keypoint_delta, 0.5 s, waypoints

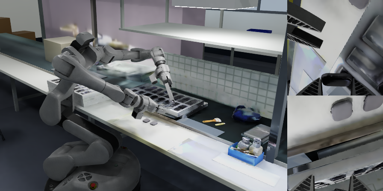R 103 692 1665, 56 45 69, -63 -31 71, 52. L 174 657 1727, 26 68 -69, 26 63 73, 43. Camera 810, 0 34 94, 100 0 0

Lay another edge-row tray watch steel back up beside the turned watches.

R506517486523451509521428508 L522507495457486464495472486
